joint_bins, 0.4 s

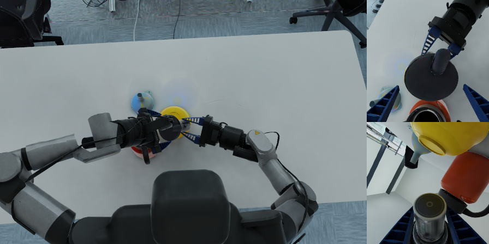R joints -23 -41 35 -75 38 -44 126, 410 -33 149, 37 92 -15, -81 24 -53, 46. L joints -70 72 -68 -126 -106 -39 -90, 373 42 243, 31 -59 -75, -94 -31 -15, 100. Camera 36 -15 1363, 31 -1 -95, -4 -100 0

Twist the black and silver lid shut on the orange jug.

128 128 128 128 128 128 128 50 129 120 124 131 115 129 135 255
